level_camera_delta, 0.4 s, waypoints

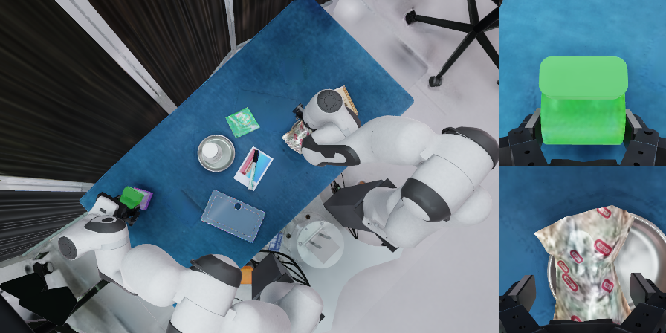R 198 1427 288, -5 100 -1, 71 3 -70, 78. L -419 1409 16, 23 90 38, 88 -2 -48, 58. Camera 1496, 0 99 10, 100 0 0

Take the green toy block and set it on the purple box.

R499535499500499500500 L508530505501506501460
